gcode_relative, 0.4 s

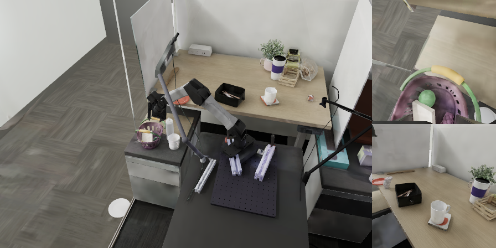R 563 175 152, 60 -9 -79, -49 -83 -28, 68. Camera -665 928 1354, 58 -48 -66, -65 -76 -1

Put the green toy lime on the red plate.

G91 G1 X-1.0 Y8.2 Z-25.5 A0.4 B0.3 C1.3 S67.9
